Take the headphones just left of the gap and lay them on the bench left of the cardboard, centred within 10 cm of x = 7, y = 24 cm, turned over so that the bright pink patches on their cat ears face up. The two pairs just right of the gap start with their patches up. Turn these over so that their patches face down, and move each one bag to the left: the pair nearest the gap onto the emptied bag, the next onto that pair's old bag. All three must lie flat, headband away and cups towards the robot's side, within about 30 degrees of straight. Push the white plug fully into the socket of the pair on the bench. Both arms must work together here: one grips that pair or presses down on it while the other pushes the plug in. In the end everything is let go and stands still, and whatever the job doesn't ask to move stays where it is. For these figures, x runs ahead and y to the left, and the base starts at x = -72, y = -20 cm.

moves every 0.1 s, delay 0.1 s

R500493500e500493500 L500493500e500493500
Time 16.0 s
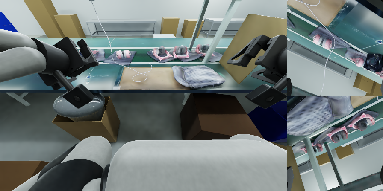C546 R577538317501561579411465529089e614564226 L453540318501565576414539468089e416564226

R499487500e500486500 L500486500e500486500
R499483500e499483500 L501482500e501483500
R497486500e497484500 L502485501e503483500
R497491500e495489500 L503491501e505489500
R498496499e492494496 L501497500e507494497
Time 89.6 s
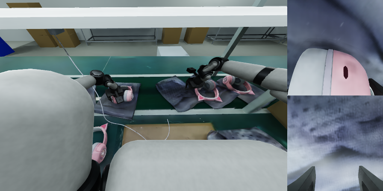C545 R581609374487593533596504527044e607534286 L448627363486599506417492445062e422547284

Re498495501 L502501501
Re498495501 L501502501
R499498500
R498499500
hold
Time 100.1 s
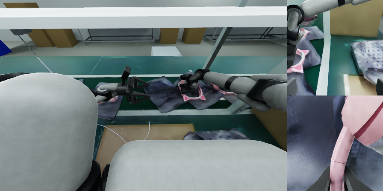C546 R572635385491594534598503518013e589550298 L502574329600505499499498400079e406534264

R500499500500500500487
R501499500500500500487
R501491499
R500482498501499501490
R500465497503497502490
R504451498504497501490
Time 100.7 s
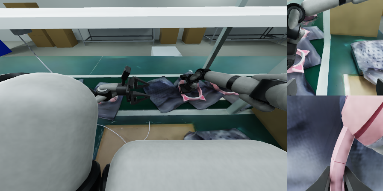C546 R570632383488593533598506520013e591548296 L502574329600505499499498400079e406534264

R501449492509492503490
R494455483513486506490
R490473472513484508490e530469461
R494483472514484507490e524475462
R492484474515484507490
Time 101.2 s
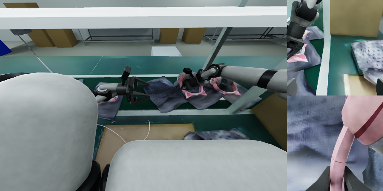C546 R564614375469584545590511541013e603535283 L502574329600505499499498400079e406534264

R489481476515484508490
R488486472514484508490
R488488471513483508490
R487488470513483508490
R486487472514483508490
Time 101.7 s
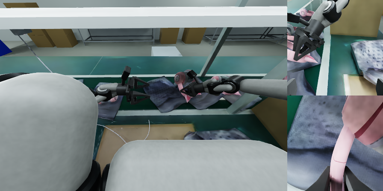C546 R556607362442564550572510569013e610529268 L502574329600505499499498400079e406534264

R485486472514483508490
R485487471514483508490
R484488471513483509490
R483489472513483509490
R482491474514483508490
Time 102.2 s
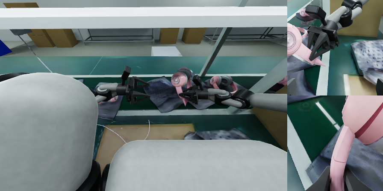C546 R547600348419541542546499589013e613528262 L502574329600505499499498400079e406534264

R482493476514483508490
R481496479513483508490
R476495482513482509490
R473497484514482510490
R473499486514482510490
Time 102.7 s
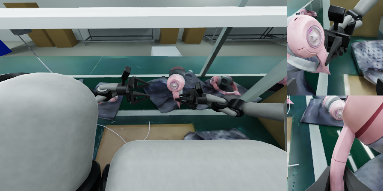C546 R536596336403517520516478596013e612538266 L502574329600505499499498400079e406534264

R472501488514482509490
R471501489514482509490
R473500490512484509490
R476500491511486508490
R482500494509489506490
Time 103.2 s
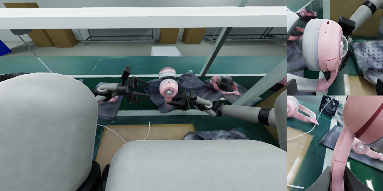C546 R524598330400502495495460591013e609553273 L502574329600505499499498400079e406534264

R486499496506492505490
R493499498503496502490
R497498500
R500498501
R500498501
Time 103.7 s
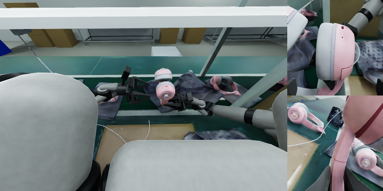C546 R520598328401498486488453588013e606560276 L502574329600505499499498400079e406534264

hold
hold
R501498501
R501498501
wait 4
L507501499
L514501499501501500500
L524502497
L530503496501501500500
L530503496
L528502498
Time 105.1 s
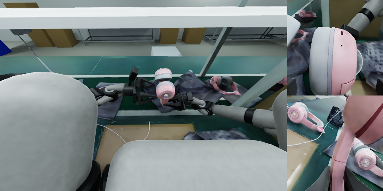C546 R520598329401498486488453587013e606559276 L510575329600505499499500400079e407539268

L526501499
L525500498
L523500498
L521501498
L513500499501500500466
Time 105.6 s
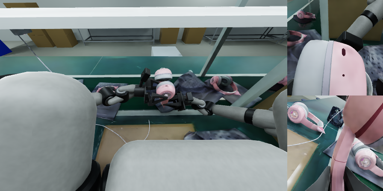C546 R520598329401498486488453587013e606559276 L522576328600504499499499400079e409545273

L505500499501500500466
L501500500501500501478
L501500500500500501485
L501500500500500501485
L500500500500500501485
hold
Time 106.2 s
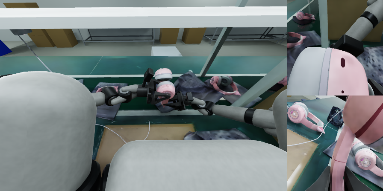C546 R520598329401498486488453587013e606559276 L524576328600504498498500400061e410547274

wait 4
R500500500500500500532
R500500500500500500532
R499500500500500500526
R499500500500500501507 L500497501
L500497500
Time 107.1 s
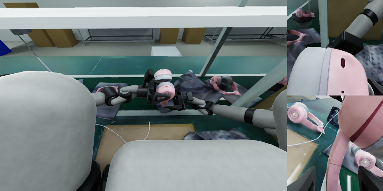C546 R520598329401498486488453587043e606559276 L524577328600505498498499400061e410546274

L500498500
L500498500
R508501501 L501498500
R516501502
R530501504
